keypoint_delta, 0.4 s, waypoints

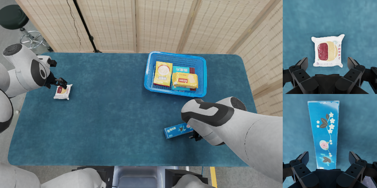R 247 801 142, -26 96 -6, 27 1 -96, 85. L -472 782 368, 0 100 0, 100 0 -4, 85. Camera 866, 1 92 39, 100 -1 0

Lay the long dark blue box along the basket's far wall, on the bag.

R491534505501501493500499502 L500500500504500500496500500
